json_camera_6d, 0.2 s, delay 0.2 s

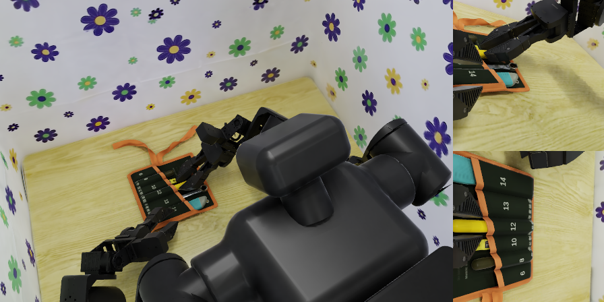R -124 91 1274, -68 63 37, -40 -74 54, 24. L -148 177 1167, 42 -30 86, 28 94 19, 28. Camera 1108, 0 -59 -81
{"right": {"position": [-0.124, 0.091, 1.274], "rotation": [-0.612, -0.221, -0.759, -0.399, -0.743, 0.538], "gripper": 0.024}, "left": {"position": [-0.148, 0.177, 1.167], "rotation": [0.865, -0.157, -0.476, 0.276, 0.942, 0.191], "gripper": 0.028}}

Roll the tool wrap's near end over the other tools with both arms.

{"right": {"position": [-0.120, 0.084, 1.262], "rotation": [-0.614, -0.220, -0.758, -0.392, -0.749, 0.534], "gripper": 0.030}, "left": {"position": [-0.153, 0.178, 1.170], "rotation": [0.865, -0.157, -0.476, 0.276, 0.942, 0.190], "gripper": 0.038}}
